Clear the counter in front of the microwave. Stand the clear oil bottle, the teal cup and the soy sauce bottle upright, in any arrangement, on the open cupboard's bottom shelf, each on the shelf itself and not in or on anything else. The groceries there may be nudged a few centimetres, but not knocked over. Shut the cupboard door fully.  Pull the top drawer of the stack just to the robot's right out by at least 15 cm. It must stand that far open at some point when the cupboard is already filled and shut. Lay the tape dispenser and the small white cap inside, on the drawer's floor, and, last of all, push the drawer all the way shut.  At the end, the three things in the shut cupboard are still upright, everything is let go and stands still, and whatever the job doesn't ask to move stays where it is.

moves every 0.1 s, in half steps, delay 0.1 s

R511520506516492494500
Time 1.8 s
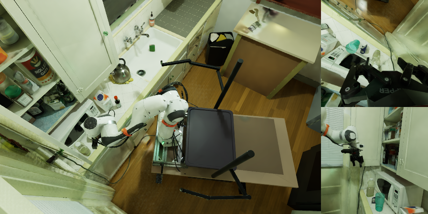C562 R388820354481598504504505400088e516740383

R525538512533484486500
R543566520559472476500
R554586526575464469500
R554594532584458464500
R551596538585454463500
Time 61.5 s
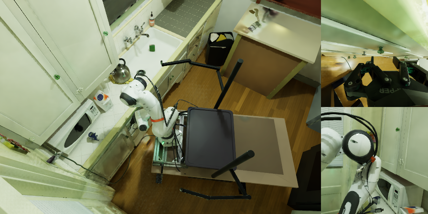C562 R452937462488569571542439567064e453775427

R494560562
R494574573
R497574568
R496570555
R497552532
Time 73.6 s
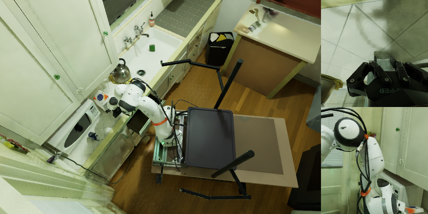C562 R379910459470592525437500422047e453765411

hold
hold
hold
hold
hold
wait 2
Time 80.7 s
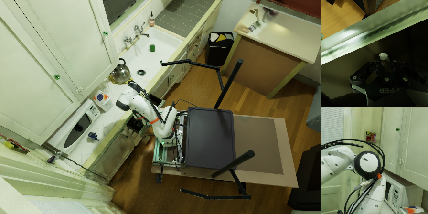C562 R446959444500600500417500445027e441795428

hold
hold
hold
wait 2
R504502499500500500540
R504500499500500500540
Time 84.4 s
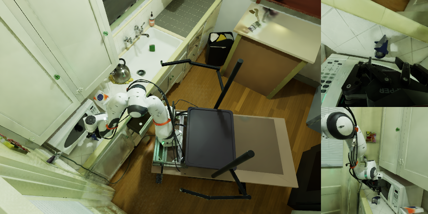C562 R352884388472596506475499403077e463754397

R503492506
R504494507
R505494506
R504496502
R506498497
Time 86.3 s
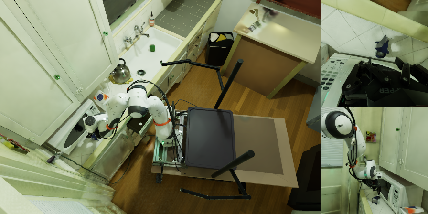C562 R353884390472596509474502403077e462754396

R463604501
R455610498
R446606498
R448592496
R449580498
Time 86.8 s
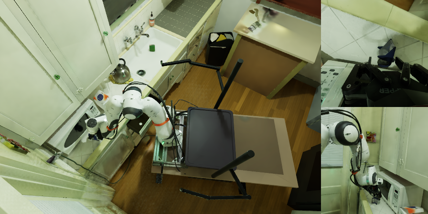C562 R351901392473596509474501403077e453762396

R458556495
R465536494
R471520494
R475514493
R478512493
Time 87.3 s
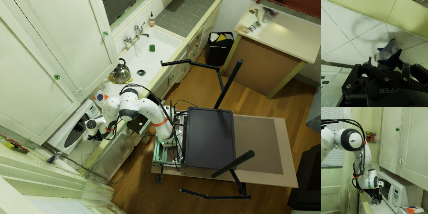C562 R348905392473596508474501403077e448766397

R482514495
R489514497
R494510500
R497504500
hold
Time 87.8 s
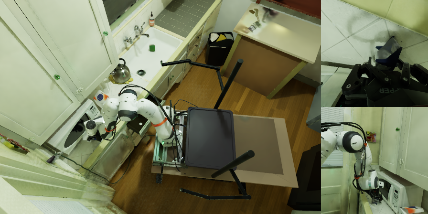C562 R346907391472596508474500403077e447768396

R503496500
R503494500
R503496500
R503496500
R503496500
R503496500
R503496500
R503496500
R503496500500498500460
R504496502500498500460
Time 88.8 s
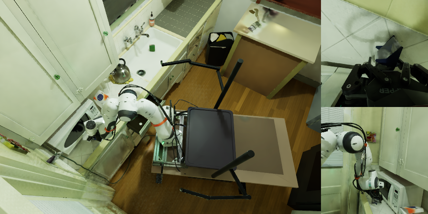C562 R345907391472596508474500403069e446768396

R506496500500498500460
R506496500499498499460
R506498500499498499460
R507500499499498499460
R511474506499500499460
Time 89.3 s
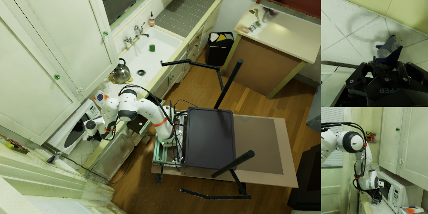C562 R345907391471596508475500403053e448767397

R515448511499502499460
R542440543499506496490
R570442571499512496490
R607454605498518491490
R632466626496522490490
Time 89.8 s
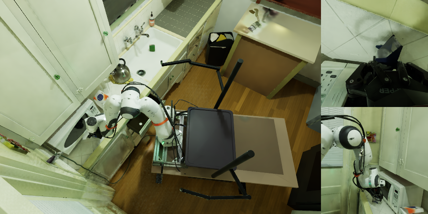C562 R351899399472596508470499405053e454762400

R644474634495524491490
R647474634493524493490
R650476623495526494490
R652478613493526495490
R657482600494526497490
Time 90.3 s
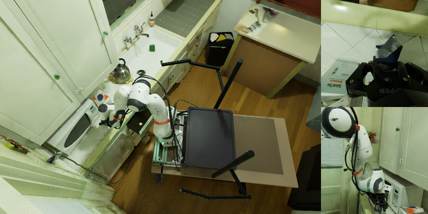C562 R379897426480598510453500412053e469752406

R662486591494526497490
R668492580496526498490
R671496571496526498490
R674502557496526498490
R676504550497524497490
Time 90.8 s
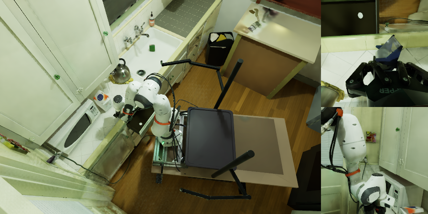C562 R416899444487599508437498422053e483746407

R676510545499524499490
R675512546499524499490
R655540554500526497490
R634566564500528497490
R585602572499528496490
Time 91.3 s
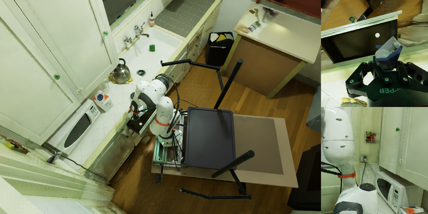C562 R446904451492599508425499433053e487745410

R546634577497526497490
R511634571497520497490
R490628566497516497490
R484594553497510497490
R483560543501508499490
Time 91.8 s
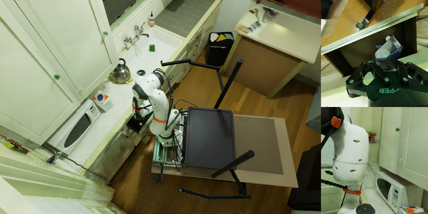C562 R453922458495600506418499443053e479755426

R483532535
R486516529
R488508525
R489506524
R491508519
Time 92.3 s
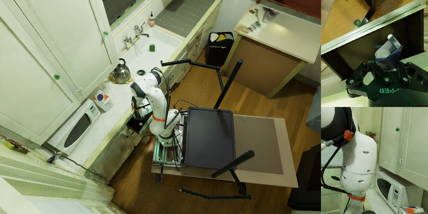C562 R452925461495600507417500445053e475760432

R494508511
R498508504
R501506501
hold
hold
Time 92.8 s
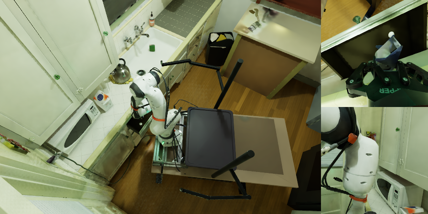C562 R451927462495600508416500445053e473762433

hold
R500496500
R500496500
R500496500
R500496500
R500496500
R500496500
R500522500
R500548500
R500588497
R500624497
R500636497
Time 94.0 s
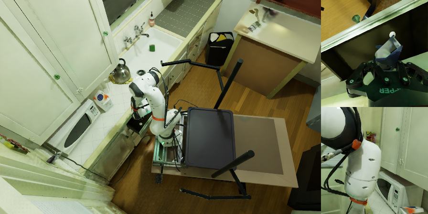C562 R452935462495600508416501445053e469769438

R499636499
R497612500
R496590501
R493566501
R494550500
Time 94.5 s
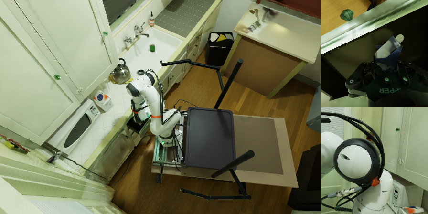C562 R452951462496600508416501445053e463784447

R496532498
R496522496
R497514494
R497512494
R499510493
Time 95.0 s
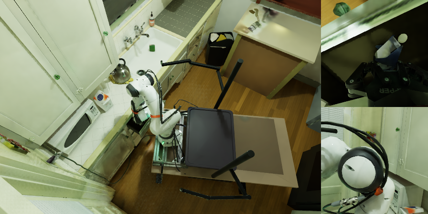C562 R451953463496600508417501445053e462788448

R499510493
R500510492
R500508494
R499506496
hold
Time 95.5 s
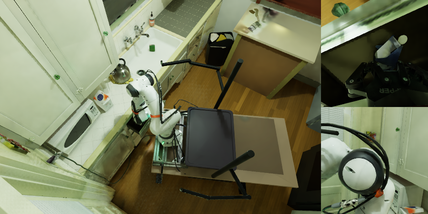C562 R452955462495600508417500444053e462789449

hold
hold
hold
hold
hold
R500498500499498499517
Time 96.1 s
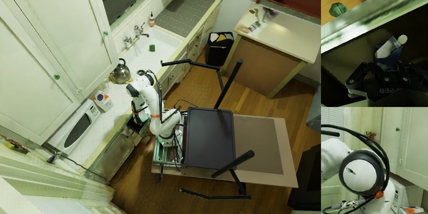C562 R451955462495600508417500445053e462789449

R500496500499500499517
R500470500499500499517
R500444500499500499512
R505402493
R511368482499498496500
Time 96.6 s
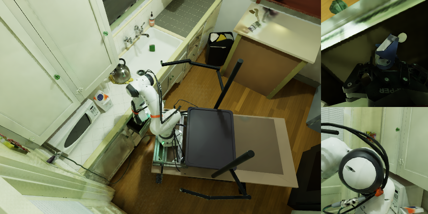C562 R450951464494599509417500445070e461785445

R525366450505492487500
R536376421511486479500
R544408392517482474500
R547438376518480470500
R545458377523478468500
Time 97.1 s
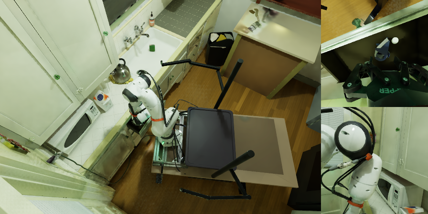C562 R455933450506598518424516437070e455771418

R545466389527478470500
R539468397528478472500
R537470401528478472500
R534472401527478470500
R528474401527478470500e613540141
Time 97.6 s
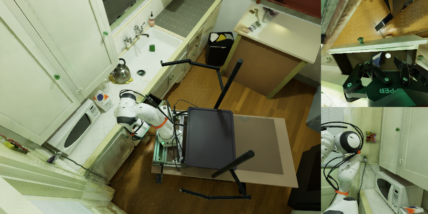C562 R460928430518592535438539432070e449771376

R524472399528478469500e692552132
R519470390530476467500e755560153
R499482398530476470500e754574203
R482490406532476473500e742584249
R479520430528480480500e674600308
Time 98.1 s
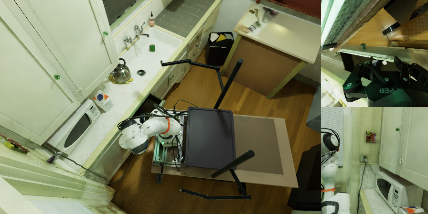C562 R463926416527585545451553430070e466777338

R481550458525484486500e598614364
R490580493520490492500
R502602526513498493500
R510604537506506495500
R507602531502506496500
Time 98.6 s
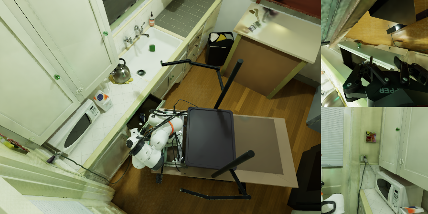C562 R461936411526578556458562433070e478790321

R506576519497504497500
R505550509494502497500
R508528500494500497500
R510516496494500497500
R510512493493500495500
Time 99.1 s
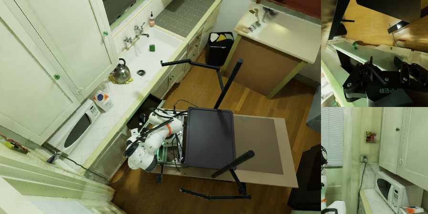C562 R460944414527578557457563435070e469801321

R512510495493500495500
R510510496494500497500
R507506499
R503504500
hold
